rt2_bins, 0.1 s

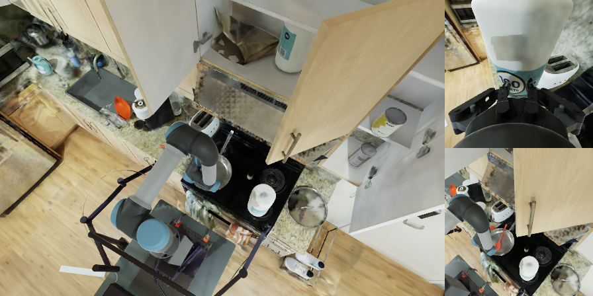R 572 289 333, 35 68 -64, 89 -46 -1, 37. Camera 11 -308 1825, 40 23 -89, 49 -87 0

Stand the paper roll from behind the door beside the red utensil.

0 121 133 112 129 127 127 255
